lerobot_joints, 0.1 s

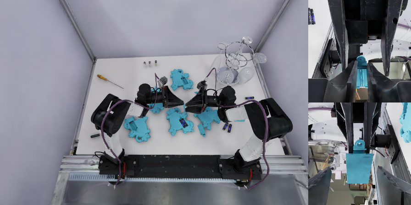R joints 17 99 31 69 -70 88, 246 -48 181, 5 100 1, 5 1 -100, 57. L joints -28 105 41 63 56 -86, 274 -17 177, 11 -99 -1, -5 -2 100, 13. Camera -152 50 934, 48 8 -87, 4 -100 -6
{"right_j1.pos": 16.6, "right_j2.pos": 98.8, "right_j3.pos": 31.1, "right_j4.pos": 69.2, "right_j5.pos": -69.8, "right_j6.pos": 87.5, "right_grip.pos": 66, "left_j1.pos": -27.9, "left_j2.pos": 105.0, "left_j3.pos": 41.1, "left_j4.pos": 62.7, "left_j5.pos": 55.8, "left_j6.pos": -85.6, "left_grip.pos": 14}

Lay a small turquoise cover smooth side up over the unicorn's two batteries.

{"right_j1.pos": 17.4, "right_j2.pos": 99.7, "right_j3.pos": 31.0, "right_j4.pos": 70.1, "right_j5.pos": -68.0, "right_j6.pos": 88.8, "right_grip.pos": 67, "left_j1.pos": -27.9, "left_j2.pos": 105.0, "left_j3.pos": 41.1, "left_j4.pos": 62.7, "left_j5.pos": 55.8, "left_j6.pos": -85.5, "left_grip.pos": 0}
